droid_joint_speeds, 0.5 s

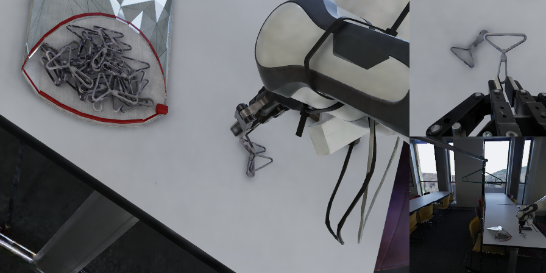R joints -31 42 7 -93 -6 135 -42, 626 -289 67, 0 -1 -100, -36 93 -1, 12. Camera 302 210 696, 38 -52 -76, -22 -85 47

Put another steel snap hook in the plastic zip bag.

[0.07, 0.00, 0.00, 0.05, 0.00, -0.05, 0.06, 1.00]
